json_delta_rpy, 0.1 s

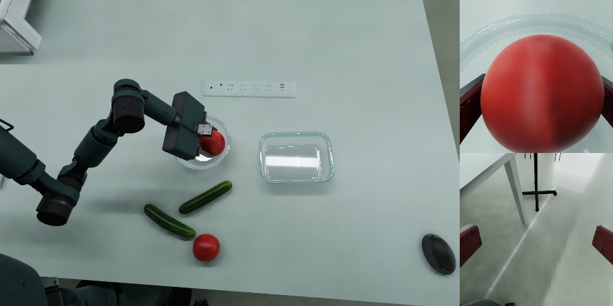R 319 -413 106, 78 1 -62, -1 -100 -2, 86. L 455 248 65, 42 -26 -87, -53 -85 0, 69. Camera 427 -43 762, 9 32 -94, 91 -42 -6

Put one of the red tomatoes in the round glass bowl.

{"left": {"position": {"x": -0.6, "y": -0.1, "z": -5.2}, "grip": 0.77}}
